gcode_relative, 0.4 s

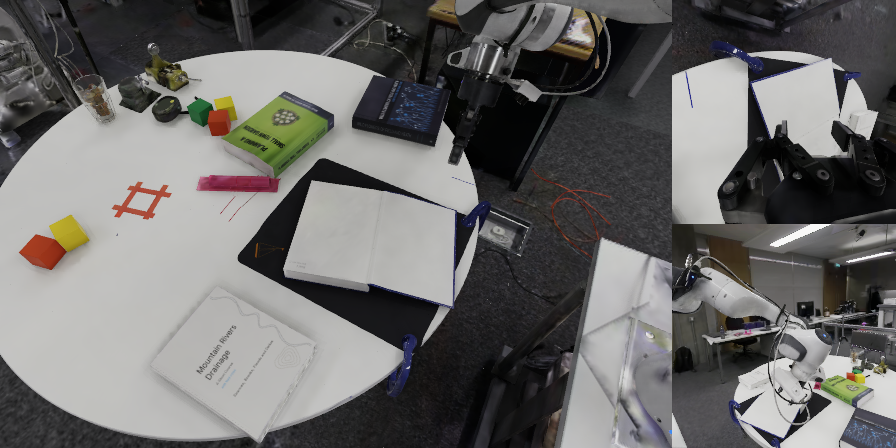R 508 -214 173, -3 53 -85, -8 84 53, 61. Camera 426 440 765, 29 -52 -80, -87 -49 0

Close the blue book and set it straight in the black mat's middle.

G91 G1 X29.8 Y-6.0 Z-33.9 A6.1 B2.8 C0.5 S53.6
